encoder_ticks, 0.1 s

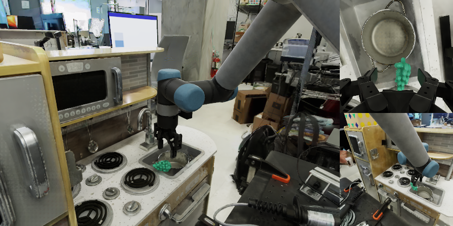R joints -202 -39 92 -142 -90 79, 669 -128 134, 0 -1 -100, -98 19 0, 70. Camera 231 390 552, 59 -72 -36, -76 -65 4
-251,1600,3091,428,1022,2943,70

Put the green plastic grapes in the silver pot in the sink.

-247,1595,3100,426,1023,2953,70
